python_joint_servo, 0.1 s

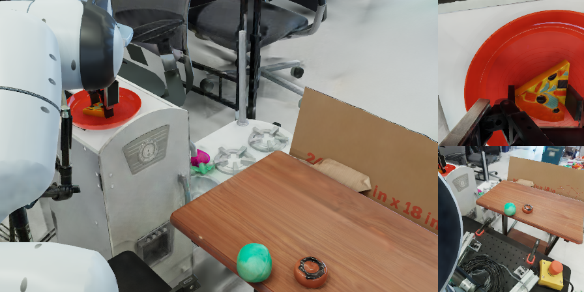R joints 51 55 6 -63 -6 116 56, 452 625 101, 0 -1 -100, -1 100 -1, 56. Camera -45 -404 751, 53 64 -56, 77 -64 0
arm.servo_j([0.884, 0.951, 0.103, -1.094, -0.107, 2.030, 0.982])
arm.gripper.move(0.056)

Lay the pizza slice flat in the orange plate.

arm.servo_j([0.879, 0.949, 0.108, -1.100, -0.104, 2.035, 0.972])
arm.gripper.move(0.074)
